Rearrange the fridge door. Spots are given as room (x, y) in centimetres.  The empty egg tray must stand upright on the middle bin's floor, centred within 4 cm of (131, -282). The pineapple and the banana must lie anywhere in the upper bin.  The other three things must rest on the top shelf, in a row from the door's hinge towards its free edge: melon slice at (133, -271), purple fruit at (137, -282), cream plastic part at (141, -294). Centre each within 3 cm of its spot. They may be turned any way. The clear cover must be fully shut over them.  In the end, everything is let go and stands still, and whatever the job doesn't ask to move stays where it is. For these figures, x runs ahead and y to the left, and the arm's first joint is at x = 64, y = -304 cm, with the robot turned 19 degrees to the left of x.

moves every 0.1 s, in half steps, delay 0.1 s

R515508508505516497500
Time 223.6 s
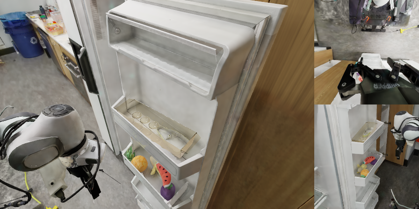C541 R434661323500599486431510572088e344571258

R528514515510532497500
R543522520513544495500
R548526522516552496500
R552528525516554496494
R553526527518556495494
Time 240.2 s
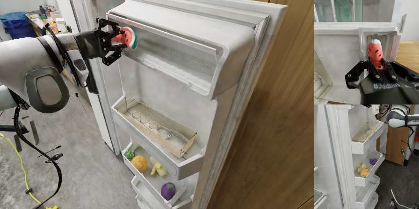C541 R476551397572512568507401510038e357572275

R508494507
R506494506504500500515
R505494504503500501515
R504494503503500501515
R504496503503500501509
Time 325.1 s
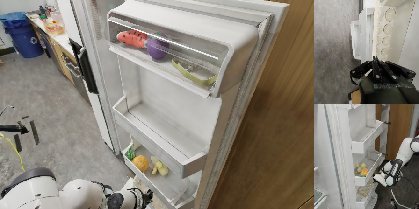C541 R483766355534588534561452563003e418625295

hold
R510524502502500499498
R517548507503500496498
R528570515
R539586527504498495498
R550594539503498496498
R554594546
R545574542
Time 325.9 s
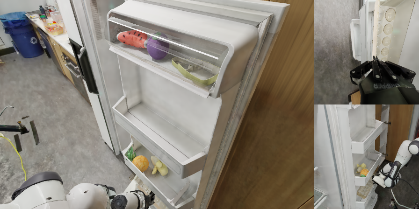C541 R486775356534588534561452563003e420632296

R540568542500498500498
R535562540
R532560540496498502498
R526550532
R519548526498500501498
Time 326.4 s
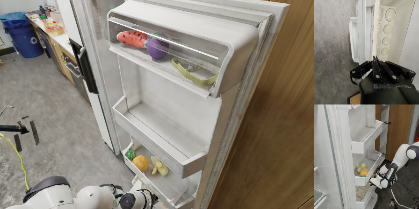C541 R491783361532589534562454564003e421642297

R516548521
R514548518498500501498
R514546518496500502498
R513544516
R511542517
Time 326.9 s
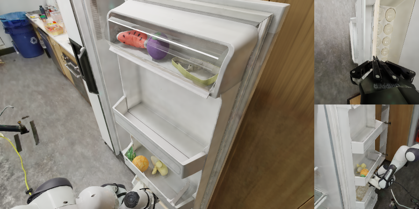C541 R492787363529590533562456565003e421647298

R510542515498502501498
R509540513
R508536511
R507530510
R507526510499500498514
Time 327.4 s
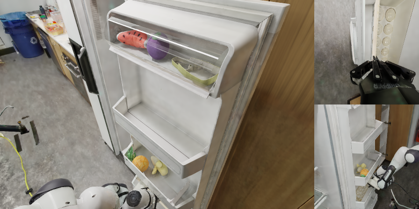C541 R493790364528590532563457565003e421649299

R506526508499500498513
R506524508499500498512
R503526505
R501522502
R502514499
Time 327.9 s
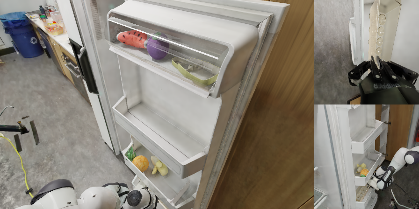C541 R493792366528590532563457564016e421652300

R503506496
R503498496
R500498496
R498498496
hold
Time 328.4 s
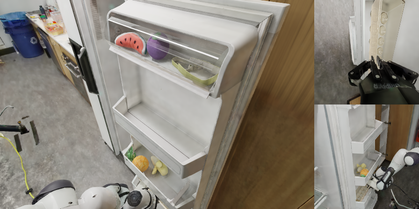C541 R494793366529590532563457565016e420654300

hold
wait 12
R495488496
R492478493
R493468490
R493458490
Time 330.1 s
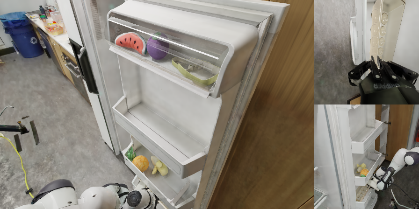C541 R493793365528591531563458565016e420652300

R493450490503500496500
R493446490505500493500
R484444483507498487500
R474444477509496486500
R462442470507492487500
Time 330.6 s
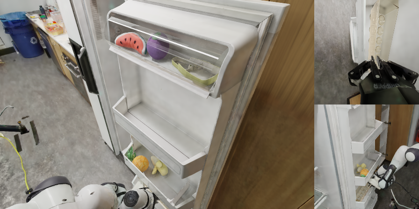C541 R491785362531589532561455565016e420644299

R452438464505490488500
R441424461502486490500
R432410461496482493500
R425394465493478495500
R422384469491476496500
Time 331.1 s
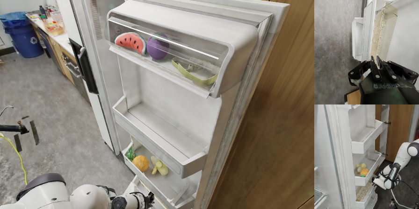C541 R483776355534588534555453569016e420633296

R427372478492474493511
R432366486490472489511
R437360497490470485518
R440356507490468481509
R442354515491464478517
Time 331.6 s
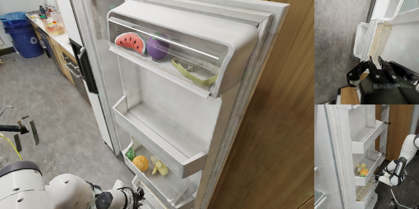C541 R471756352532589533541456580031e411611294

R443352517491462475509
R451358519493462474517
R457364521492462472509
R464372526494462472516
R468378530493460470508
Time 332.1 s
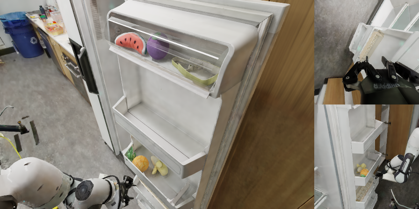C541 R461733354537586535516457589055e395593293

R475386534493460470515
R480390535492462468508
R492400545494464467515
R500406552494466467508
R519412565493466465515
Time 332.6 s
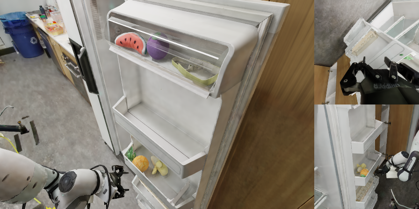C541 R456716359543582539487463592075e382583291

R531418576491466466508
R552418590488466468508
R568416602485464472500
R577434602484466479500
R578450592484468486500
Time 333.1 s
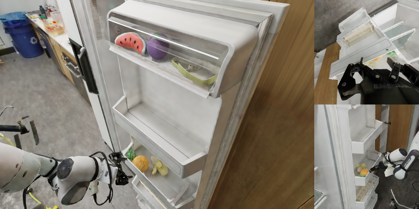C541 R460703371548577542462474589088e376581292

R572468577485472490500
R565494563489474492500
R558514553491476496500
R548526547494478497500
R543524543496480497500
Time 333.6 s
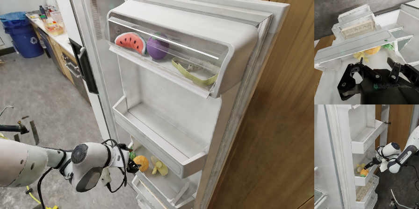C541 R468699379544579542448484584088e380583291

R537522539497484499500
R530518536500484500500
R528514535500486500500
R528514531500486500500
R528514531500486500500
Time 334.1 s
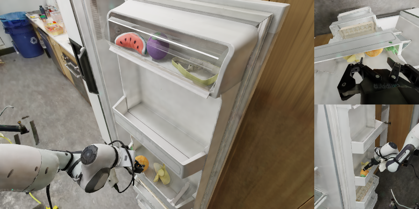C541 R471704380539581543442485580088e388586289

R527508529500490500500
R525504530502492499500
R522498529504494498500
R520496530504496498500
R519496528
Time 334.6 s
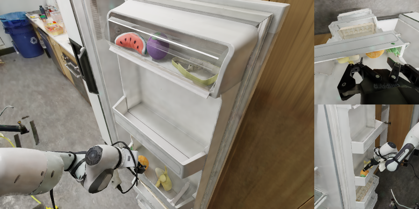C541 R471706380536582544439485578088e391587287

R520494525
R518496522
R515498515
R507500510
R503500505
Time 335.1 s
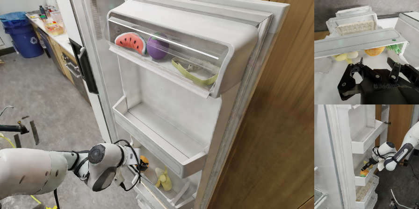C541 R474705383536581545437485577088e393589288

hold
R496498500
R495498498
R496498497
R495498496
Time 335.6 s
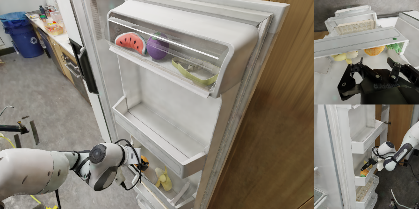C541 R474705384536581546438485577088e394589288

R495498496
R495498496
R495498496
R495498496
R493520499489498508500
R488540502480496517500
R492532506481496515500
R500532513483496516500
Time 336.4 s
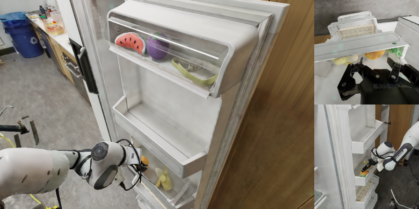C541 R472709383532586540438486578088e394590288

R506538515483496516500
R508538516485496515500
R511540517489496513500
R512538519490496512500
R511534517493496508500
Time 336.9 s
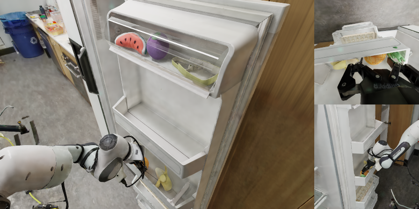C541 R471714382523593530439490579088e395591289

R510532519497496506500
R509530520
R508526519
R508522516
R508520516
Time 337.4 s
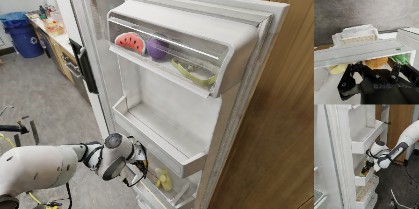C541 R471718383520594528440489579088e398594291

R510516515
R510512515
R509508513501494497460
R508504511501494497460
R508504511501494497460
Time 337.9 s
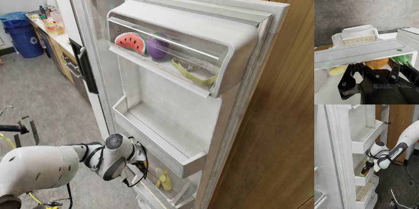C541 R471718383519594528440489579081e398594291

R508504511501494497460
R507506510501494497460
R507506510501494497460
R507506510502496499460
R507506510
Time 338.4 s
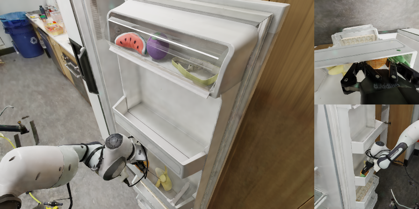C541 R471718383519594528438490578067e398594291

R506506508
R506506506
R504504503
R502504504
R501504502
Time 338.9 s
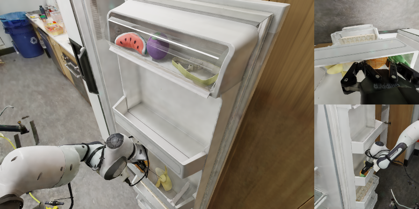C541 R472719384520594528437490577067e399595291

R499504503
R499504503
R499504503
R496504502
R496504502
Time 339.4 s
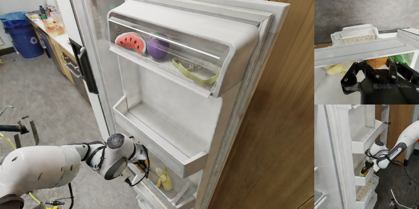C541 R473719384520594529438489578067e399595292

R496504502
R496504502
R496492500502500499490
R493480499504500495490
R492466498509500491490
R490456494511500487490
R494446489516502483490
R498434488518504479490
R504424482523508474490
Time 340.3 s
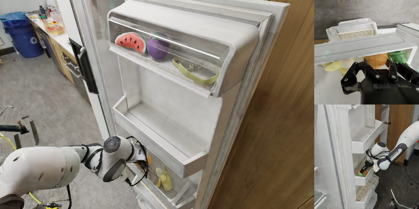C541 R474716388526589537437486577067e399595292

R506416481524512473490
R495408473522512477490
R483402468517514484490
R476418467510510493490
R475436470505508497490
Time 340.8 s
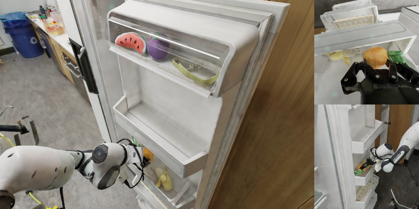C541 R478706388540578548438485577067e395592292

R476456472502506499490
R480470475501506502490
R479476477501506502490
R480476479501506502490
R483474482
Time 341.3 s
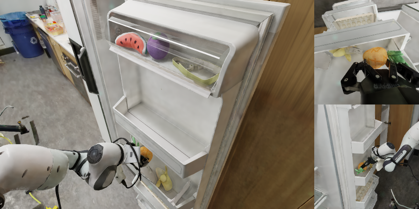C541 R477702386542577548439485578067e392589291

R489476488
R494482492
R498494496
hold
R503506501
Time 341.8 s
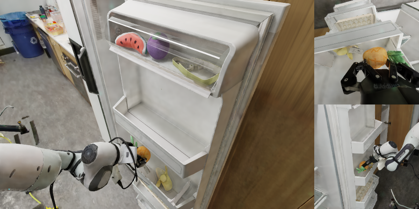C541 R475698384543576548440484579067e388586289

R502506504
R503506505
R503506505
R505506504
R505504504
R505504504
R505502504
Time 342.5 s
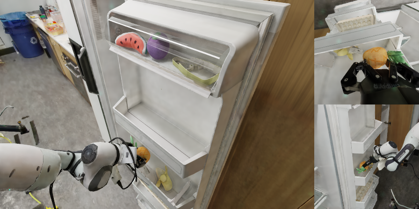C541 R474699384543577547440485579067e388586289

R506502506
R494480494496502502490
R483458482494504501490
R471432470488506502490
R456408460484508504490
R441388448481508508490
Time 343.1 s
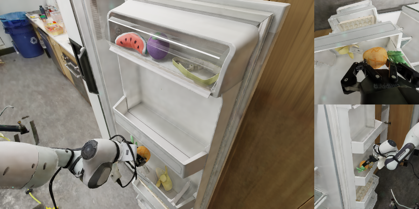C541 R474695383543579544441487580067e384584288

R429378438481508510490
R424378429481506512490
R422384426483504511490
R419388428487500509490
R419390428489496508490
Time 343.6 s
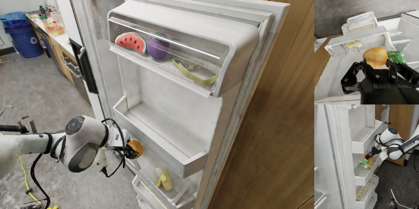C541 R466673376540586532446494584066e367575278

R421386428493492508490
R427380430497490506490
R440372441501490502490
R453368450503490501490
R467362463504490500490
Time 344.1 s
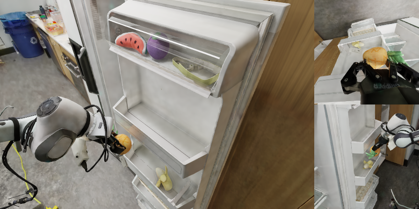C541 R457650366537588530445495584066e351571266

R479356477506490499490
R494356494508490498490
R506360506508490498490
R526376527508490498490
R544388545509490500490
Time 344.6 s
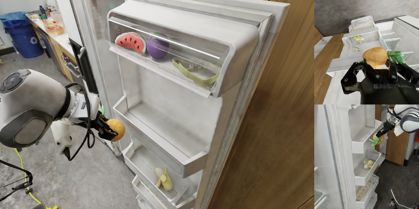C541 R456622362538586534444493582066e344570259

R558422562507490501490
R572452575505492502490
R574474581505492502490
R578498583505492502490
R577514581505492502490
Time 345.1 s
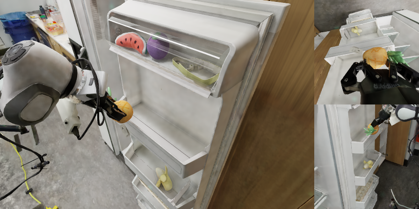C541 R466608370539584538443490581066e352571265

R573520579504492500490
R569536574504492500490
R562550571506492499490
R551548559506492499490
R541558548504492503490
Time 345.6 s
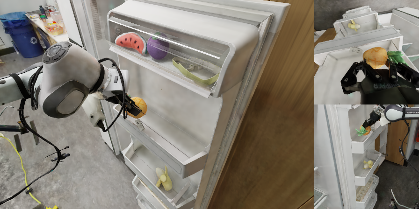C541 R477615381538584539443488581066e364573275

R532560540500490504490
R526552532500490504490
R520548525495488507490
R516542521493488508490
R511536517491488509490
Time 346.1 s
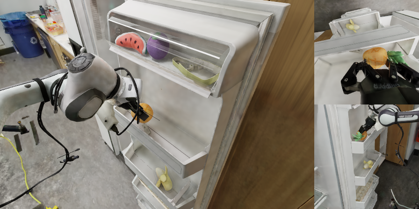C541 R481626385533587537441488580066e371576280

R508526516493488508490
R507522512493488508490
R504518512493488508490
R503518510493490508490
R503516510494490506490
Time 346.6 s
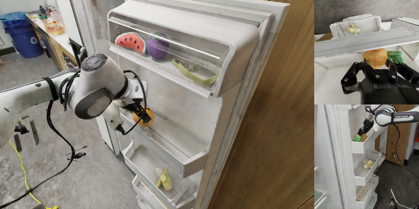C541 R482632386527591532439490579066e375578284

R505516509494490506490
R502518508494490506490
R504512507496490505490
R504508507496492502490
R504502507498492501522
